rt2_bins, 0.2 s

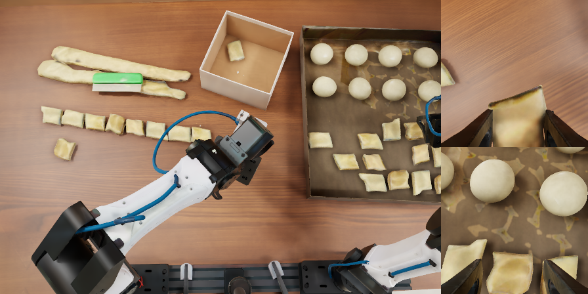R 352 -477 85, 63 9 -77, 13 -99 -1, 47. L 260 -15 106, 34 -21 -92, -50 -87 1, 37. Camera 38 27 919, 29 0 -96, -2 -100 -1

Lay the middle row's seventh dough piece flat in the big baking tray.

0 128 128 128 128 128 128 123 125 105 130 128 127 102 160
